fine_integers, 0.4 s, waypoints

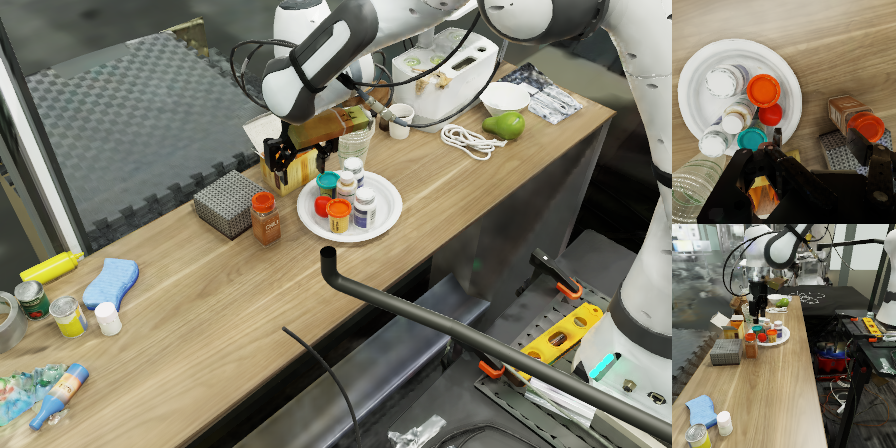R 625 111 141, 1 3 -100, 24 97 3, 67. Camera -88 680 912, 52 -48 -70, -68 -73 0
62476,11093,14106,3770,31086,485,6748

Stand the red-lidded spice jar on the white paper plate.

65406,18700,13089,4140,31148,-33,6682
